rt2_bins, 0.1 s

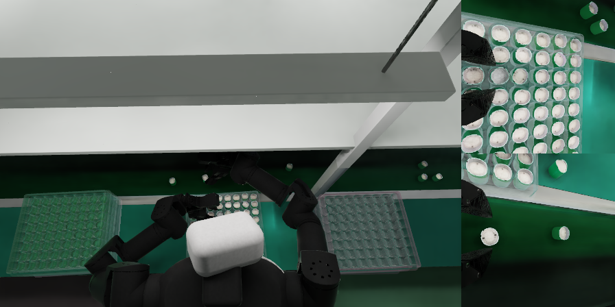R 486 84 54, -3 50 -86, 100 5 0, 46. L 310 40 58, 2 -50 -86, -100 -5 1, 34. Camera 21 -14 1334, 41 -1 -91, -2 -100 0

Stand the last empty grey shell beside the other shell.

0 129 128 126 128 128 128 128 128 127 127 128 128 128 163
